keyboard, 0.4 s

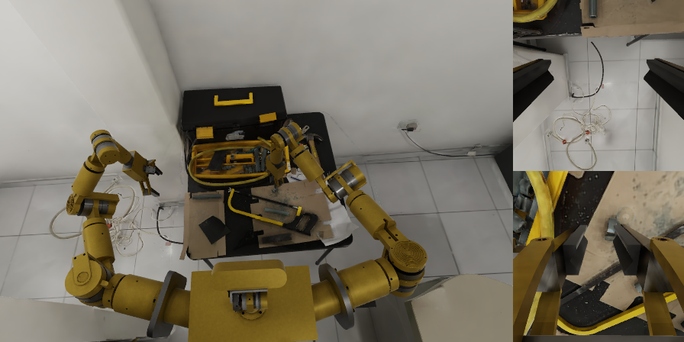R 66 1290 605, 0 100 3, 59 2 -80, 28. L -439 1164 538, 21 98 1, 3 0 -100, 90. Camera 1358, -1 89 46, 100 1 0

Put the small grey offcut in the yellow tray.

R> d3 f1 s3 e1 z2
